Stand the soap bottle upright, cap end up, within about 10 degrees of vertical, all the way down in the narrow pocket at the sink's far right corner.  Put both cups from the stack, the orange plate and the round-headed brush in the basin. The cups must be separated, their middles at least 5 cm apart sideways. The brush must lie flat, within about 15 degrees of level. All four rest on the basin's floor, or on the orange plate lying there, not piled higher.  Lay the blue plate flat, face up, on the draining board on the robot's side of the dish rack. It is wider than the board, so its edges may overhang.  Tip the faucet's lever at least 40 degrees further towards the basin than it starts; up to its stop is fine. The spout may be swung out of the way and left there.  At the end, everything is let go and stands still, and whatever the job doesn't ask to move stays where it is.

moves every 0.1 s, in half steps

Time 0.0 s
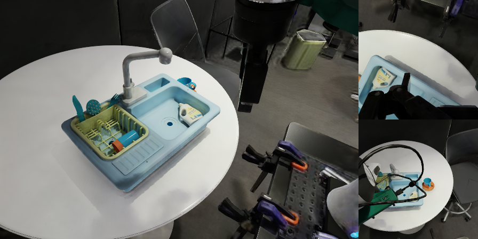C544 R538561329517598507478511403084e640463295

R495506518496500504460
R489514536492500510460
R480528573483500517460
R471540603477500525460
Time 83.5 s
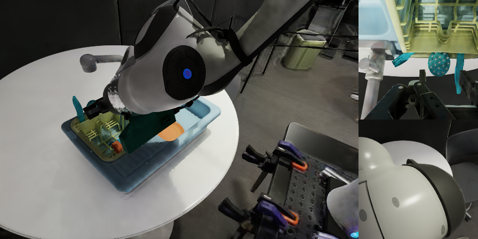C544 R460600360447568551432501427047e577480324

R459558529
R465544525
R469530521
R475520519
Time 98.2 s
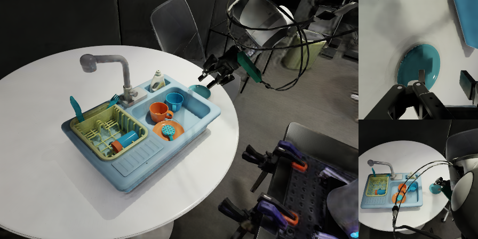C544 R538623426436575488426434486048e611486363

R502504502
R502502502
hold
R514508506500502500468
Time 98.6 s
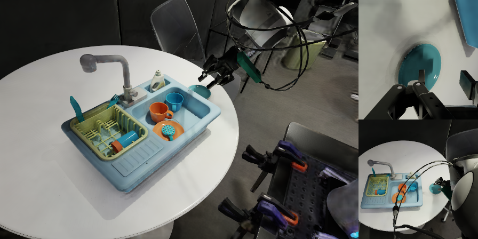C544 R538623426435575487426434486047e611486363

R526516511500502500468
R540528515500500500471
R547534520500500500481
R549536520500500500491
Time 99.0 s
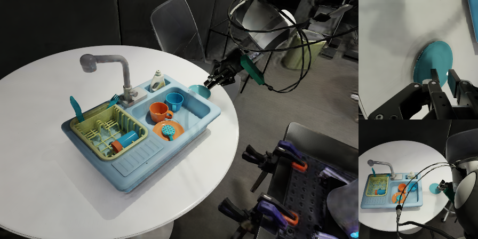C544 R543627428436576489425435487016e612488365

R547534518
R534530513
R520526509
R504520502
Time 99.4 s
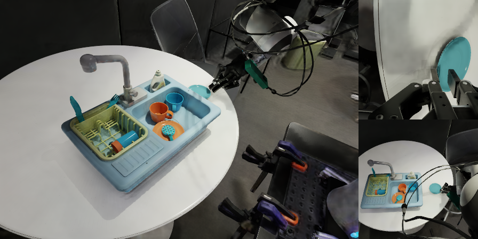C544 R549632431436576489425435487016e614491368

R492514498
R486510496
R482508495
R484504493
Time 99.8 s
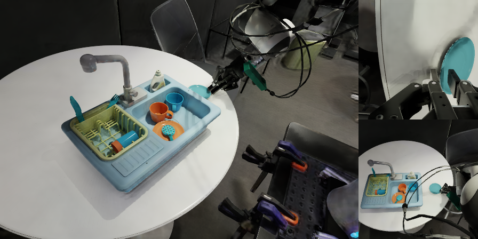C544 R548634431436576489425435487016e614493369

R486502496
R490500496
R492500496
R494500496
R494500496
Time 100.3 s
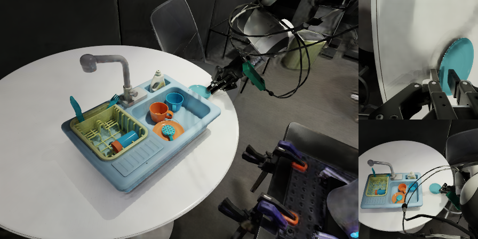C544 R547634431436576488426435487016e613493369

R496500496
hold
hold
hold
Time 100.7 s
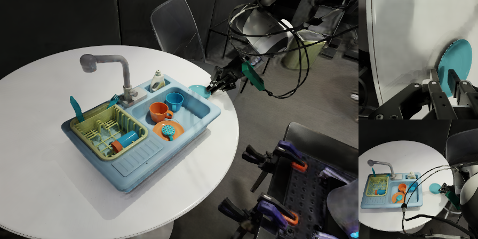C544 R546634430435575488426434486016e613493369

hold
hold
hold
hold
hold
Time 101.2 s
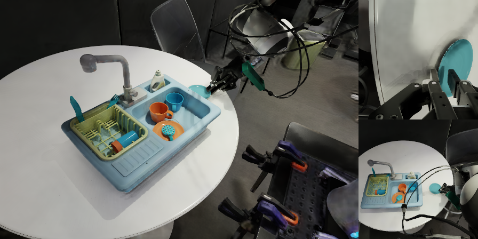C544 R546634430436576488426435486016e614493369

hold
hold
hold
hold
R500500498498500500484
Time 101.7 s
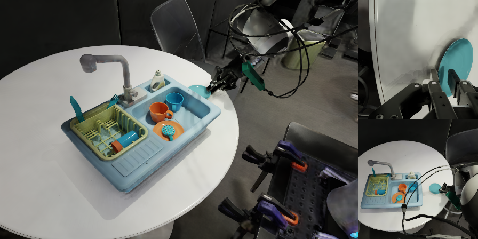C544 R546634430436576488425435486015e614493369

R500500498498500500484
R500500500500500500487
hold
hold
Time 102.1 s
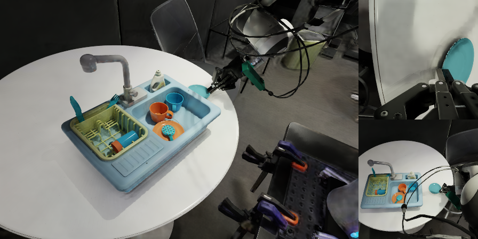C544 R546634430436576488425435487002e614493369

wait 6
R500480500
R500460500
R500420500
R500382498
R500352488
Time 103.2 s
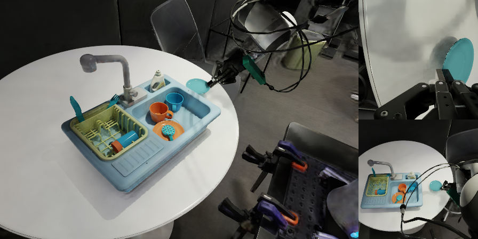C544 R545626433436576490426435486002e614489366

R505336478
R505352460496496500499
R504374446494494498499
R491414418494488498499
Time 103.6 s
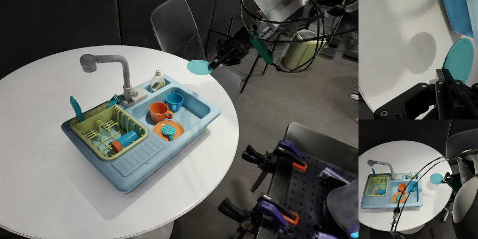C544 R544605432435575489426434484002e615479355

R479444397494484498499
R460468367496478498499
R447482346496474498499
R437486330498470498499
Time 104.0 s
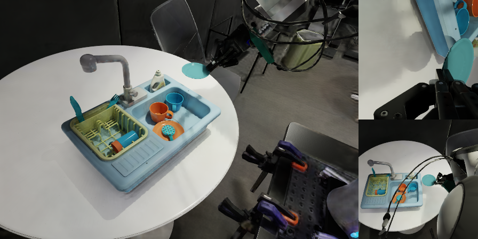C544 R537602416437575480428434479002e613474347

R434486324500468500499
R434486326500468502499
R434484328502468502499
R435486332504470504499
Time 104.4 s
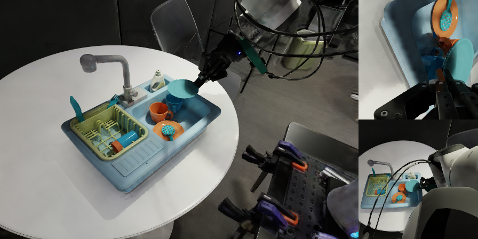C544 R525602390442575468432434468002e609470340

R435486336504470504499
R437488338504470504499
R437490342506470502499
R437490346506472502499
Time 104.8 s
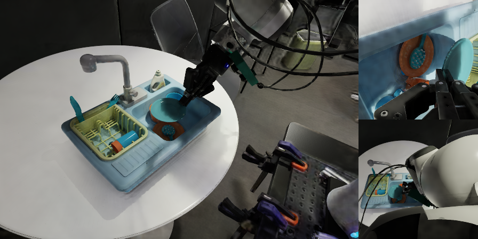C544 R513601366448574459439433458002e606468333

R437492348506472504499
R442492362504474504499
R448494374504478504499
R459502403504482504499
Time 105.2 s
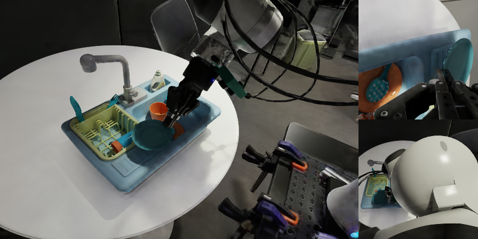C544 R504600345454574452446433448002e602468329

R468512423504488502499
R481532453502494502499
R489548476
R494554490
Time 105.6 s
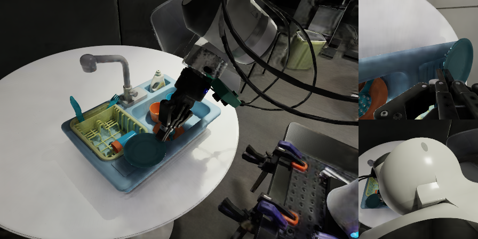C544 R501604337456576451448435445002e600469329

R496552496
R492536498
R490518498
R486506500
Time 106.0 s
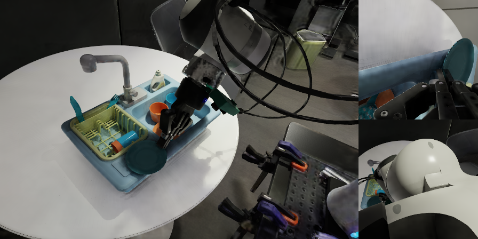C544 R502609337457575450448434446002e598471334

R488502502
R490502502
R490502502
R492502500
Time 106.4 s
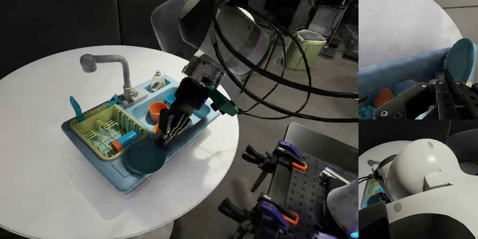C544 R501609337455575451449434446002e597472334

R494502500
hold
hold
hold
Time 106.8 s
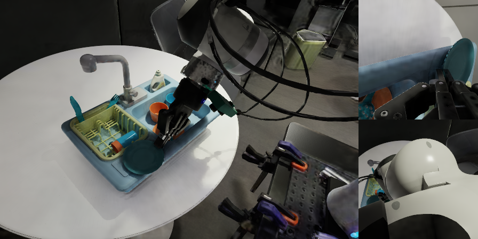C544 R500609337455574451449433445002e597472334

hold
hold
R508490506500500500540
R516480515500500500540
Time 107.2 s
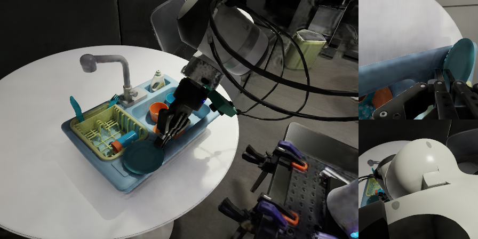C544 R500609337455574451449433446009e597472334

R523454523500500500540
R533430529500498498540
R531416537506498492540
R527408543513498482540
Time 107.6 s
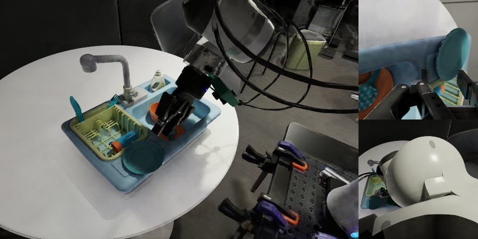C544 R501603343454575453450434444046e600469330

R510410554527498469540
R494412566537500457534
R482418571544502451525
R474426573546504451515
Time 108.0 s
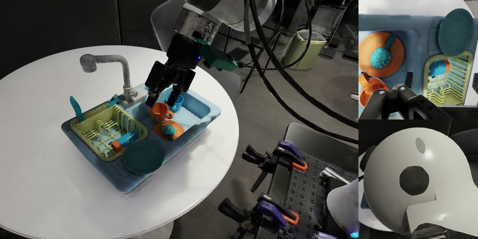C544 R498591353469590469441456432081e602466323

R478438567539504455506
R484450564533506459500
R490464554525506467500
R495478546519506473500
